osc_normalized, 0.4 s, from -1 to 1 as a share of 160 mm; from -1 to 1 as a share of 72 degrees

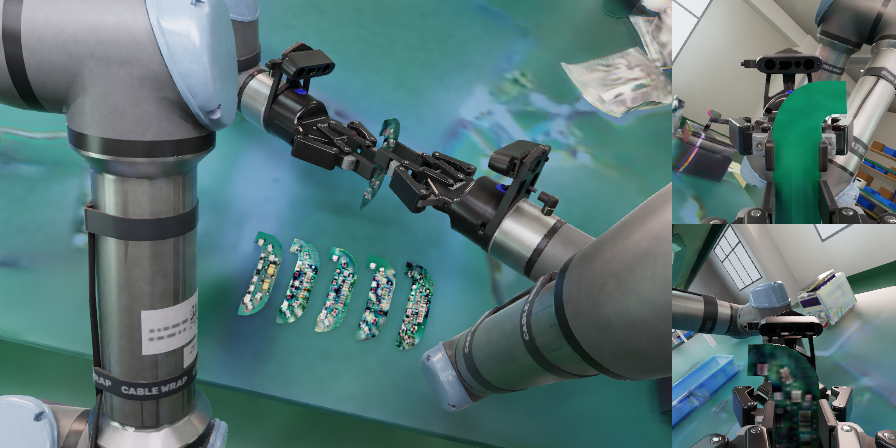R 433 -8 207, 49 85 -18, 70 -51 -50, 33. L 428 11 180, -49 -85 19, -69 51 50, 33. Camera -2 3 861, 44 5 -89, 20 -98 4

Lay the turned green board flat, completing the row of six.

[-0.111, -0.174, -0.040, -0.023, 0.024, -0.008, 0.60, 0.019, 0.194, -0.037, 0.050, 0.013, 0.027, -0.15]
